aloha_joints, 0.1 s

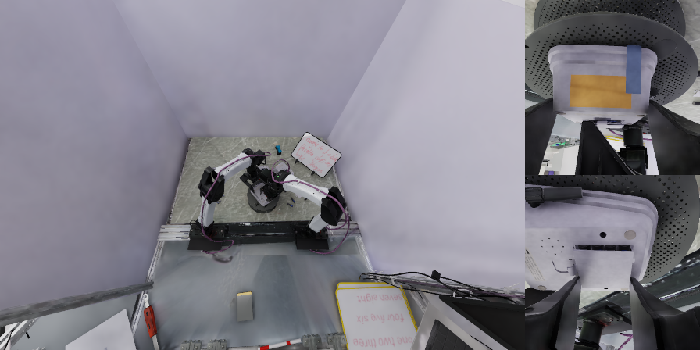R joints 52 92 70 -58 4 102, 187 -29 122, 17 11 -98, -75 -63 -20, 44. L joints -40 118 102 -76 10 -80, 250 13 118, -15 -11 -98, 65 -76 -1, 85. Camera -160 12 972, 50 -3 -87, 1 -100 3
[-0.691, 2.062, 1.773, -1.334, 0.182, -1.403, 0.88, 0.907, 1.599, 1.225, -1.007, 0.069, 1.775, 0.46]

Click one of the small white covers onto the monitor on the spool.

[-0.684, 2.108, 1.740, -1.321, 0.132, -1.405, 0.45, 0.907, 1.600, 1.225, -1.007, 0.069, 1.774, 0.35]
